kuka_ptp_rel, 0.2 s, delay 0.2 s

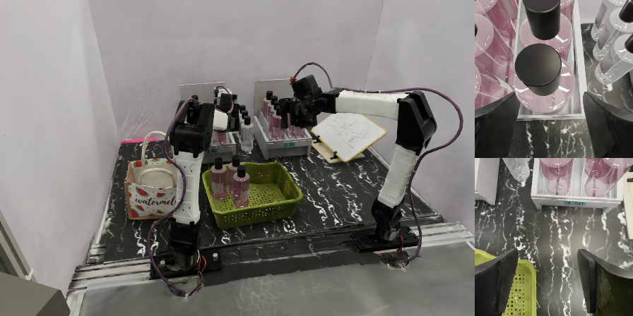R joints 36 87 76 -26 26 20, 378 -105 232, 84 7 -53, 7 -100 -3, 70. L joints -24 109 78 8 -24 -8, 523 139 172, 93 3 -36, 2 -100 -2, 70. Camera -653 264 776, 83 -14 -54, -16 -99 0

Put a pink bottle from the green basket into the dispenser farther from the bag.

R: PTP_REL {A1 3.65, A2 1.00, A3 1.54, A4 -1.67, A5 2.14, A6 2.02}
R: GRIP(70.3)
L: PTP_REL {A1 0.32, A2 -2.68, A3 -0.06, A4 -3.44, A5 0.67, A6 -0.03}
L: GRIP(69.8)
